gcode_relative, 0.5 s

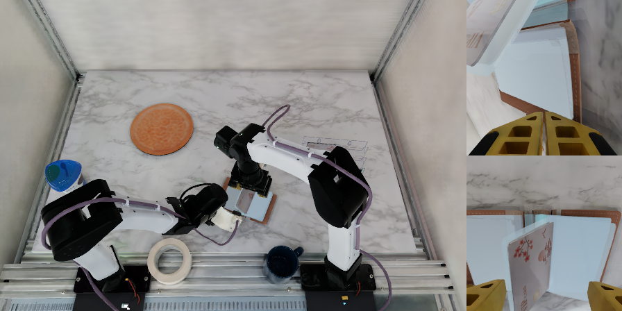R 236 -72 62, -6 -9 -99, -35 -93 10, 58. L 225 18 18, 57 -36 -74, -60 43 -68, 0. Camera -164 -6 944, 51 -2 -86, -1 -100 1

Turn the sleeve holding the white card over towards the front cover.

T1 G91 G1 X-1.6 Y-3.4 Z-0.3 A0.9 B-0.2 C0.2 S57.5
T2 G91 G1 X0.0 Y0.0 Z0.0 A0.0 B0.4 C0.3 S0.1
